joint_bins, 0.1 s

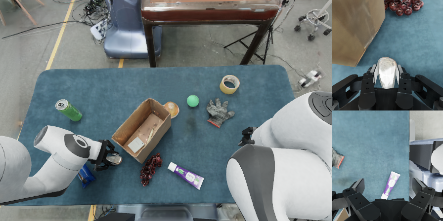R joints -1 -39 1 -154 1 112 44, 319 -248 298, -6 0 -100, -100 -1 6, 85. L joints 36 11 -29 -157 -49 151 107, 335 230 26, -6 -46 -88, -99 14 -1, 34. Camera 225 -29 847, 40 4 -91, 6 -100 -2

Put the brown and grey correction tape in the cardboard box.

128 128 128 128 128 128 128 255 128 128 128 128 128 128 128 0
